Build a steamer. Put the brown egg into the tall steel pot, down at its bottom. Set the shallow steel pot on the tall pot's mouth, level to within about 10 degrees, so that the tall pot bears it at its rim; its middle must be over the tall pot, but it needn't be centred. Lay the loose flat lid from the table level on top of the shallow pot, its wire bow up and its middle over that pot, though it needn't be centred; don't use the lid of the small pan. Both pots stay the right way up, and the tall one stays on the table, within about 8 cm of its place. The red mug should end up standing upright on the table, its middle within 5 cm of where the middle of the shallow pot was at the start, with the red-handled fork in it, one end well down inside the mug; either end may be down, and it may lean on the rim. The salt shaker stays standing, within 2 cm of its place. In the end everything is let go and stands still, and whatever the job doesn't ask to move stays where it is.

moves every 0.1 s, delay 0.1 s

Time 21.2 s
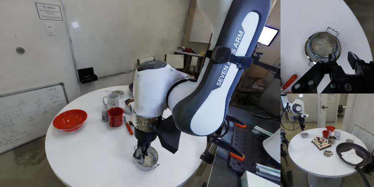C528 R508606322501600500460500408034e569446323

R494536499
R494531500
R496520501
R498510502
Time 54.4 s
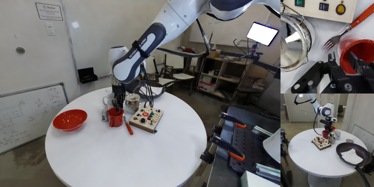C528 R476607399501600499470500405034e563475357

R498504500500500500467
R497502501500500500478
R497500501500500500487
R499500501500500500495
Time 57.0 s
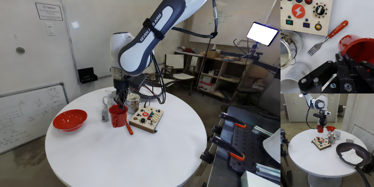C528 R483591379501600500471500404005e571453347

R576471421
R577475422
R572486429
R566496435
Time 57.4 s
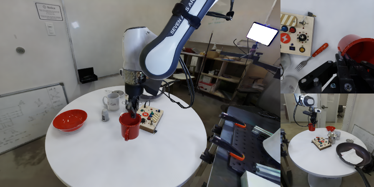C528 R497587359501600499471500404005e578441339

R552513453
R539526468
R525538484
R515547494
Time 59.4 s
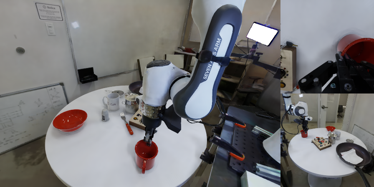C528 R515608341500600500470500405005e571447334

R503500499
R502500499
R502500499
R502500499
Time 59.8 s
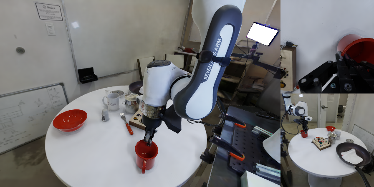C528 R515608341500600500470500405005e571447334

R502500499500500499527
R502500499500500499527
R502500499500500499525
R501499500500500500516
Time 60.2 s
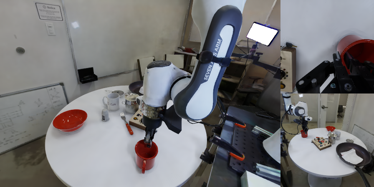C528 R515609340500600500470500405021e570447334

R500498502500500500506
R499497502
R499497502
R499497502
R499497502
R499497502
R499497502
R499497501
R501485501
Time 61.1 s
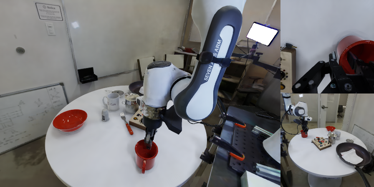C528 R516609340500600500470500405031e570447334

R503473499
R505457499
R507445497
R504450503500505500500
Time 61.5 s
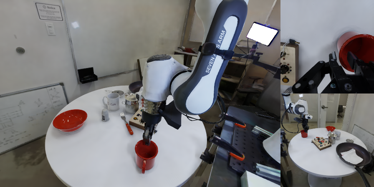C528 R514602342499600501469500405031e574443334

R500460509500511502500
R491484523502523505510
R481505534503533507510
R470526546505541509508
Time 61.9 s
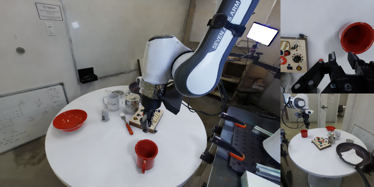C528 R512591346496600503460501408034e582436332

R458540552507545511500
R455548548508543510500
R455551544509539508500
R462545533508530505500
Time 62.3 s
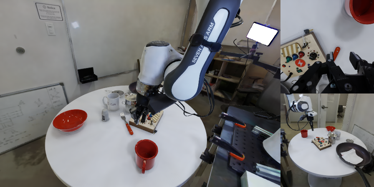C528 R504596363489599514422500438042e573443330

R468537526507522504500
R477525516505513503500
R485517510503507502500
R491511505502504501500
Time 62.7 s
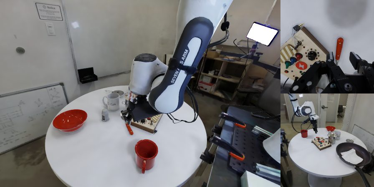C528 R497604370490597521410501456042e563453325

R494508503
R495508501
R496508500
R496508499
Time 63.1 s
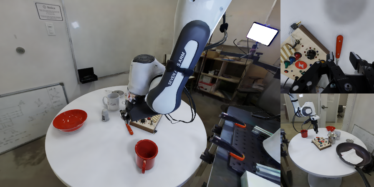C528 R495605372490597523409500459042e562454324

R497507499
R498504500
R499501501
hold
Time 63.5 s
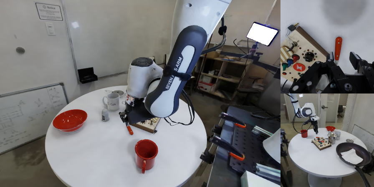C528 R494607371491597523409501459042e560456323

R501498501
hold
hold
hold
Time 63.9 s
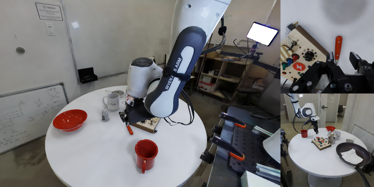C528 R494607372490597524409501459042e560457323

R501499499
R501499499
R501499499
R501499499
R501499499
R501499499
R501499499
R501499499
R501499499
R501499499
R498511501
R494523503500499501500
R492534506
R491543510
R490542511
R489538511
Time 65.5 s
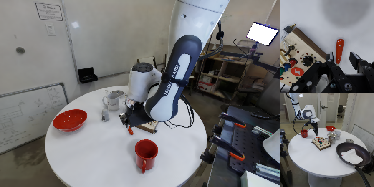C528 R495613372490597523409500459042e558461325

R492528506
R495518503
R496512501
R495508500
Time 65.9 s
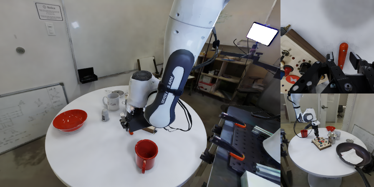C528 R494619374490597524409500459042e555466326

R495507501
R495507501
R495507501
R495507501
R496506501
R497506501
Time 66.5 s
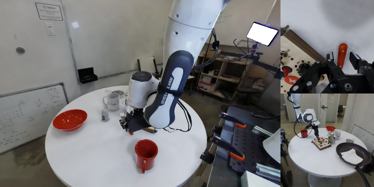C528 R494620373489597524409500459042e555467326

R498504501500499500460
R499502501500499500460
R500500501500499500461
R500499501500500500471
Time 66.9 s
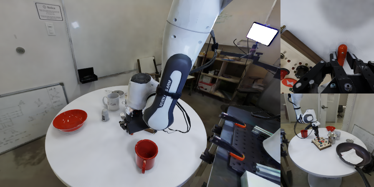C528 R493622374489597524409500459024e554469326

R501498500500500499481
R501498500500499499481
R501498500500499499481
hold
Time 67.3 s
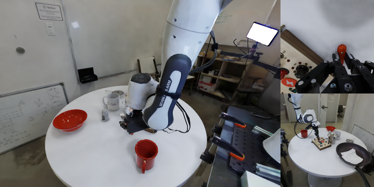C528 R493622374489597524409500459018e554469326

hold
hold
hold
hold
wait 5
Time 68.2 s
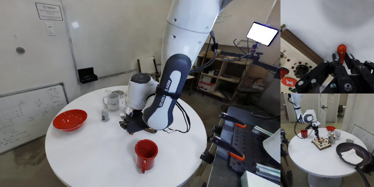C528 R493622374489597524409500458018e554469326

hold
hold
hold
hold
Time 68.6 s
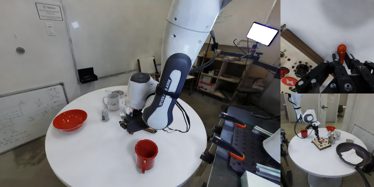C528 R493621374490597524409501458018e554469326

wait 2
R499491495
R497481489
R495464488
R496450487
R504439482496501498490
R513434477492501496490
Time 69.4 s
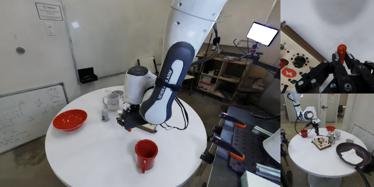C528 R490613372489597523409500458018e558462325

R525433464484500492490
R532433451478500490490
R535435443473500489490
R536437440471500488490
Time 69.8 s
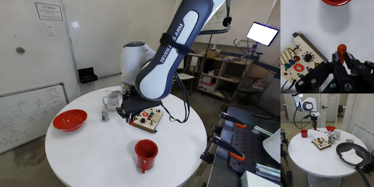C528 R494594361499600507409502459018e569446327

R537441438470500488490
R537446437469500487490
R537450437469501487490
R536453438470501487490
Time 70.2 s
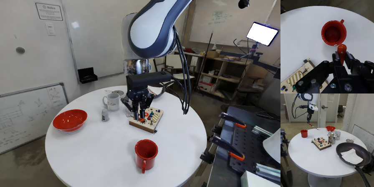C528 R505575341513596474410501457018e583435330

R533458442471502487490
R529463444472502487490
R523477453476502488490
R517490462480502490490
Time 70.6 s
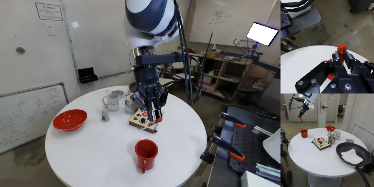C528 R517560321526580445410499456018e589431331

R509506476487503493490
R503519487492503495490
R499522495497503496490
R498519499499503496490
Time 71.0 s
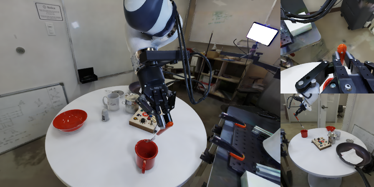C528 R521557313530570435410498456018e589432331

R496514501500503497490
R494511502500503498490
R493509503501503498490
R493509503501503498490
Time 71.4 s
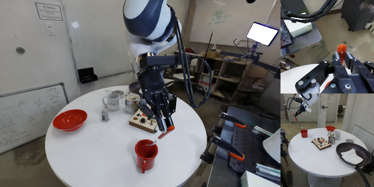C528 R522560312531568434410498456018e587433332

R493509503501503498490
R493508502501503499490
R494506501
R496503501
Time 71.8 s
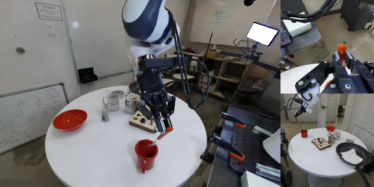C528 R522562313531567433410499457018e586434333

R498501500
hold
hold
hold
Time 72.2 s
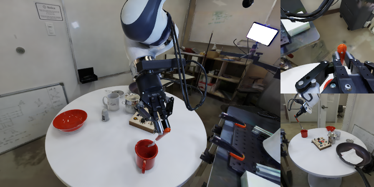C528 R520562313530568433409500459018e585435334

hold
R501499500
R499508502
R496518504
R495531506
R496541507
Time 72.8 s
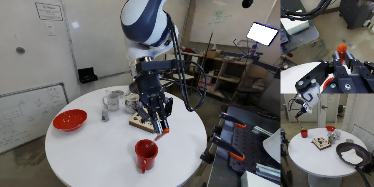C528 R520563313530568433409500459018e585435334

R496547508
R496549509
R496542510498497500490
R496535510498497501490
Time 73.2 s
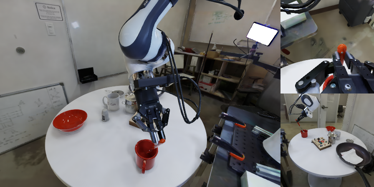C528 R519576314529569433408501461018e578441337

R497527509499496501490
R498522509499496501490
R501515508500496501490
R505511508500496501490
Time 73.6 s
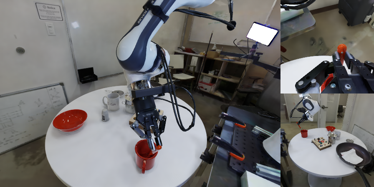C528 R518583315529568432408501461018e574446340

R506507507500496502490
R506505507500496502490
R505505506500496502490
R506505506500496501490
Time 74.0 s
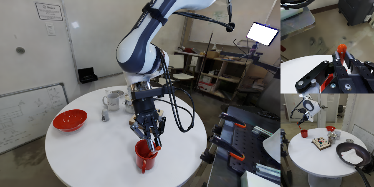C528 R517584316529568432408501461018e573447340

R506505506500496501490
R506505505500496501490
R504503503
R503502501
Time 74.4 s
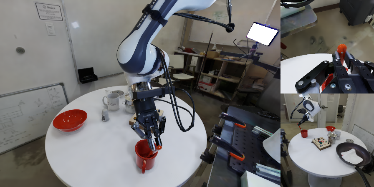C528 R518585317530568433409500459018e573447340

hold
hold
hold
hold
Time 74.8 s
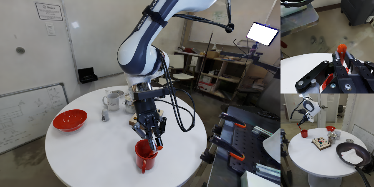C528 R519586317530568433409499458018e572447340

hold
hold
R499499500500501499522
R499499500500501499522
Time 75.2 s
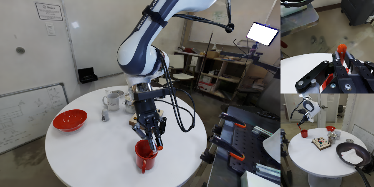C528 R519586317531568434409500458018e572447340

R499498500500501499522
R499499499500501499513
hold
hold
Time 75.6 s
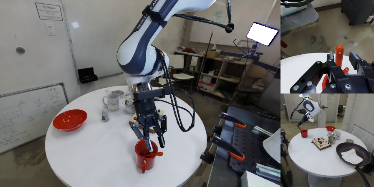C528 R519586317531568434409500458040e572447340

hold
hold
hold
hold
hold
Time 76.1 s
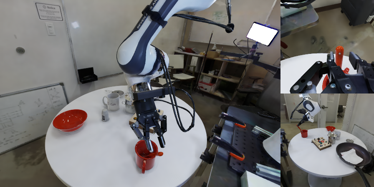C528 R519586317531568433409500458039e572447340

hold
R499491505500500500530
R498483510500500501530
R494469519500500501527
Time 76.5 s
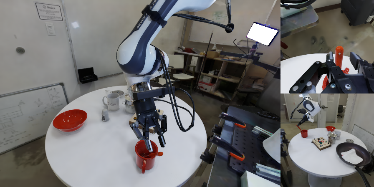C528 R519585317531568433409501459047e573447340

R492457526500500501518
R491451529501499501509
R491449530
R493459525
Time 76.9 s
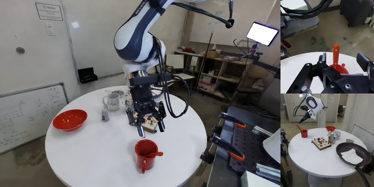C528 R515575324531567433409500459070e575445340

R494469519
R498483511
R501492506
R503497503
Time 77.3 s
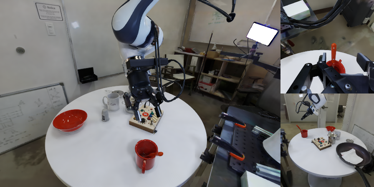C528 R512566329530568433409499459070e578442341

R504498503
R503498502
R502498501
R501498500
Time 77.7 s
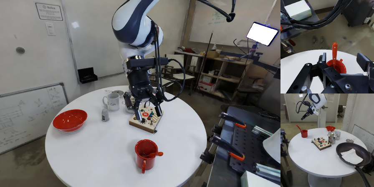C528 R513566330531568434409500458070e578442341

R501498499
R501498498
R501499498
R502499499
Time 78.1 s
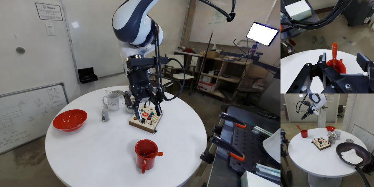C528 R513565330531568434409500458070e578442341

R502500499
R502501499
hold
hold
